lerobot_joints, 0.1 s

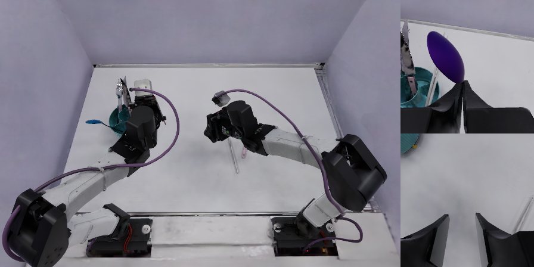R joints 40 94 53 8 -5 12, 329 0 116, 58 61 -54, 60 -77 -23, 35. L joints -31 68 38 22 -34 -12, 368 192 236, 99 6 -12, 8 -99 14, 3. Camera -110 43 857, 50 -1 -87, -1 -100 0
{"right_j1.pos": 40.2, "right_j2.pos": 93.7, "right_j3.pos": 53.2, "right_j4.pos": 8.2, "right_j5.pos": -4.9, "right_j6.pos": 11.9, "right_grip.pos": 39, "left_j1.pos": -31.1, "left_j2.pos": 67.5, "left_j3.pos": 37.8, "left_j4.pos": 21.7, "left_j5.pos": -34.4, "left_j6.pos": -12.3, "left_grip.pos": 3}

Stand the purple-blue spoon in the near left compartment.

{"right_j1.pos": 38.2, "right_j2.pos": 94.9, "right_j3.pos": 59.8, "right_j4.pos": -8.5, "right_j5.pos": -1.1, "right_j6.pos": 19.9, "right_grip.pos": 40, "left_j1.pos": -32.7, "left_j2.pos": 69.1, "left_j3.pos": 43.9, "left_j4.pos": 9.4, "left_j5.pos": -49.5, "left_j6.pos": -20.5, "left_grip.pos": 0}
